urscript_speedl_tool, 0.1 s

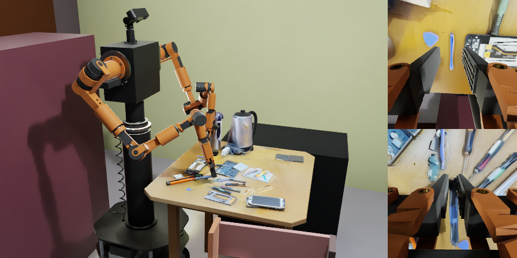R 97 831 1636, 27 96 6, 23 0 -97, 10. L 83 796 1940, -5 100 2, -35 0 -94, 29. Camera 890, 0 34 94, 100 0 0

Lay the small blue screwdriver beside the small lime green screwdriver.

speedl(in_tool([-0.154, -0.116, -0.015, 0.12, -0.04, -0.44]), a=5) # right
rq_move(255) # right
speedl(in_tool([0.000, 0.000, 0.000, 0.00, 0.00, 0.00]), a=5) # left
rq_move(148) # left
